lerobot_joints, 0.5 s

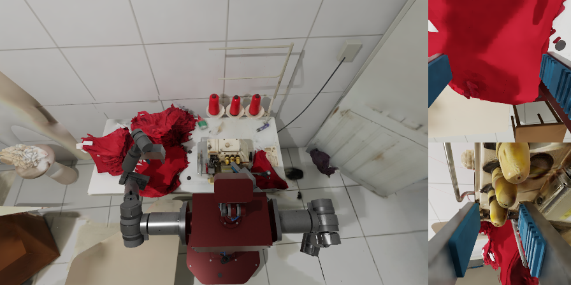R joints 95 -79 20 114 -47 -48 -38, 337 -54 187, 82 53 -23, -16 -18 -97, 32. L joints -130 -71 116 -117 -51 137 -50, 370 372 192, 1 -4 -100, -4 -100 4, 74. Camera -148 48 1330, 49 0 -87, -1 -100 -1
{"right_j1.pos": 95.0, "right_j2.pos": -78.8, "right_j3.pos": 20.4, "right_j4.pos": 113.6, "right_j5.pos": -46.8, "right_j6.pos": -47.7, "right_j7.pos": -38.1, "right_grip.pos": 43, "left_j1.pos": -130.3, "left_j2.pos": -71.4, "left_j3.pos": 115.5, "left_j4.pos": -116.6, "left_j5.pos": -50.9, "left_j6.pos": 136.7, "left_j7.pos": -49.6, "left_grip.pos": 100}

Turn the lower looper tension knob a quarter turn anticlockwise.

{"right_j1.pos": 82.7, "right_j2.pos": -79.5, "right_j3.pos": 32.5, "right_j4.pos": 98.5, "right_j5.pos": -95.4, "right_j6.pos": -29.5, "right_j7.pos": 21.0, "right_grip.pos": 42, "left_j1.pos": -130.3, "left_j2.pos": -71.4, "left_j3.pos": 115.5, "left_j4.pos": -116.6, "left_j5.pos": -50.9, "left_j6.pos": 136.7, "left_j7.pos": -49.6, "left_grip.pos": 100}
